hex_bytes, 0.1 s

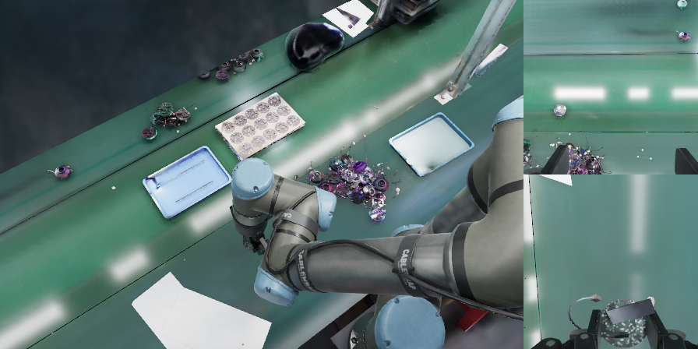R -25 965 379, 0 100 0, 57 0 -82, 41. L -522 580 56, -28 87 41, 83 1 56, 88. Camera 1023, 0 86 51, 100 0 0

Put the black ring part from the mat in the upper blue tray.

7AB6EF7D6800800800FC3800800800800800800000
